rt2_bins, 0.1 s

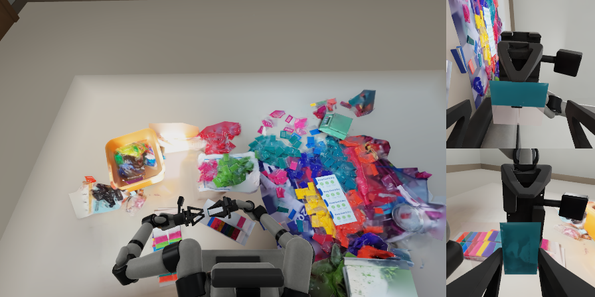R 360 127 214, -26 96 -4, 96 27 10, 33. L 352 171 216, 24 -97 0, -7 -1 100, 89. Camera -89 49 1465, 55 1 -83, 0 -100 -2

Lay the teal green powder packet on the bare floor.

0 128 130 128 129 129 128 174 128 127 127 128 128 128 3
